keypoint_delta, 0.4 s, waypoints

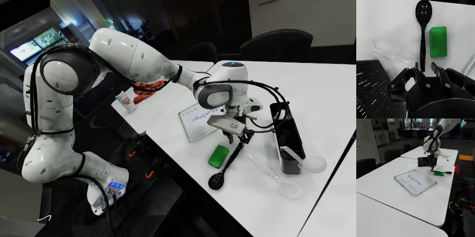R 17 575 378, -18 96 -20, -72 1 70, 48. Camera 620, -29 63 72, 91 42 0

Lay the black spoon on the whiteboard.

R498536492505500500498499506
